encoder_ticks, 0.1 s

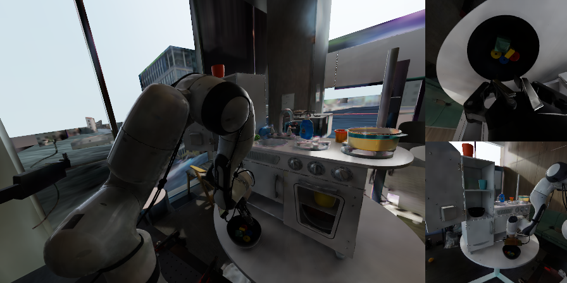R joints -49 35 34 -134 -103 149 122, 491 -99 94, 24 -31 -92, 74 68 -4, 48. Camera -75 -370 681, 75 61 -24, 60 -79 -11
1495,2449,2438,522,872,3749,3434,48

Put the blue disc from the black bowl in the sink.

1515,2497,2422,532,769,3699,3595,49
